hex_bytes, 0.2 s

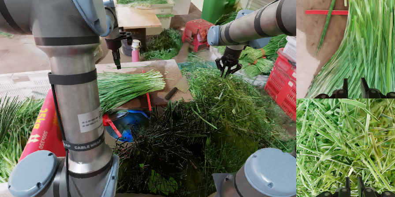R 413 562 764, 0 100 -1, 83 0 -56, 15. L -157 530 804, 7 100 1, 16 0 -99, 23. Camera 658, 0 69 72, 100 0 0

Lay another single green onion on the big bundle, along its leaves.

800800800800800800D508BC51997E7F77B9837BE3
